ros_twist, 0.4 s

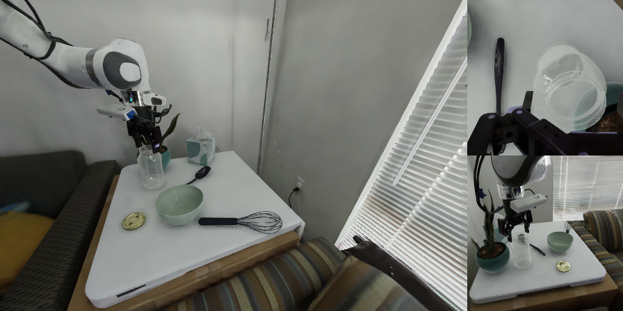R 711 263 163, -1 1 -100, -10 99 1, 87. Camera 403 -304 439, 77 46 -45, 53 -85 5

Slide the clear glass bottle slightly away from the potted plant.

twist: {linear: {x: 0.000, y: 0.000, z: -0.001}, angular: {x: 0.00, y: 0.00, z: 0.00}}
gripper: {position: 0.088}
